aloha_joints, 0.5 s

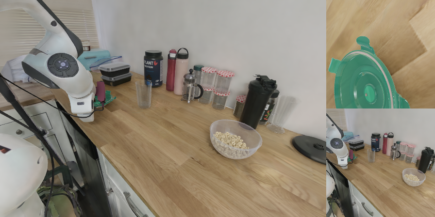R joints 29 -18 20 -157 121 170 12, 334 315 55, 38 59 -71, -39 -59 -70, 30. Camera 83 -343 394, 65 58 -49, 68 -74 3
[0.514, -0.313, 0.351, -2.739, 2.114, 2.966, 0.210, 0.38]

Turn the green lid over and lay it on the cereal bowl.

[0.438, -0.224, 0.399, -2.670, 2.246, 2.940, 0.031, 0.37]
